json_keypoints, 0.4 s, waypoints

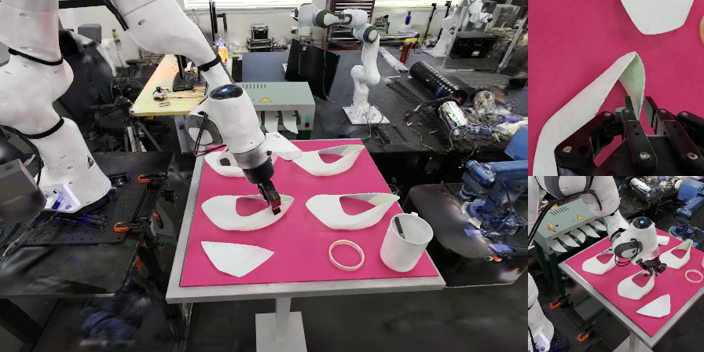R 576 -120 67, 31 -5 -95, 34 -93 16, 22. Camera 531 -680 632, 2 78 -63, 100 -4 0
{"arm": {"points": [538.8, -113.5, 181.1, 569.4, -100.3, 64.0, 583.4, -139.0, 70.7]}}

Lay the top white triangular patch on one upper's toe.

{"arm": {"points": [510.3, -114.5, 251.7, 537.4, -101.5, 133.7, 555.2, -138.6, 141.1]}}
